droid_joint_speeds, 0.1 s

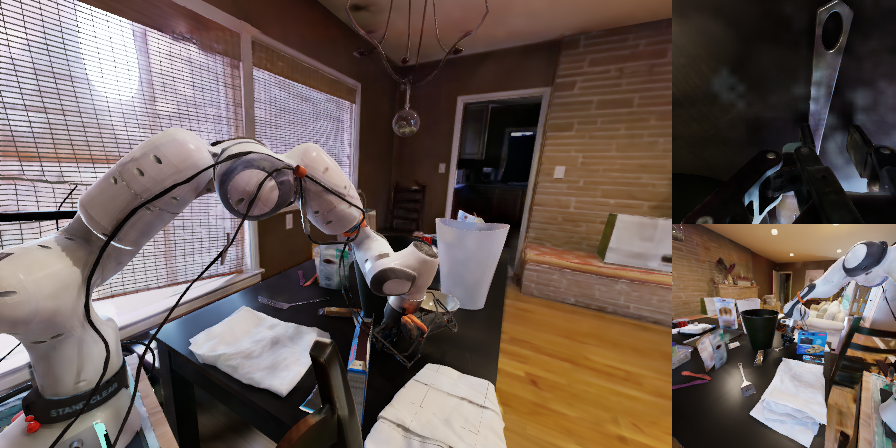R joints -37 48 17 -93 8 135 -107, 635 -195 15, 5 32 -95, -97 22 2, 32. Camera 1 -601 537, 70 68 -21, 70 -71 2

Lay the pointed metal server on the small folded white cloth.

[-0.01, 0.01, 0.01, 0.00, 0.02, 0.00, 0.00, 1.00]
